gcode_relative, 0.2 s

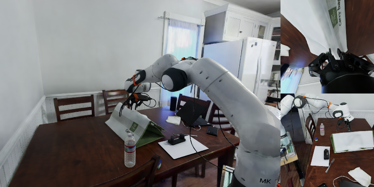R 771 -343 213, 30 -17 -94, 67 74 8, 32. Camera 89 553 588, 55 -81 -21, -82 -57 2

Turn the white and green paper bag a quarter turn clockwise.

G91 G1 X-9.9 Y1.4 Z2.0 A-1.4 B1.8 C10.8 S60.1
